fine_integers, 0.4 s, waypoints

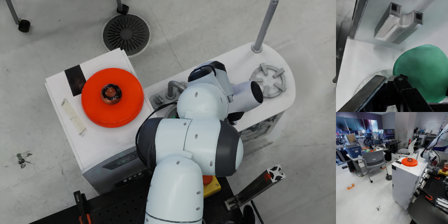R 499 -223 -242, 17 64 -75, 90 20 38, 40. Camera 64 -32 1308, 30 -11 -95, -34 -94 0
49867,-22272,-24172,-15730,-22376,-9694,3956

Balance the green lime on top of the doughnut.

49592,-21960,-22995,-15611,-22360,-9767,41
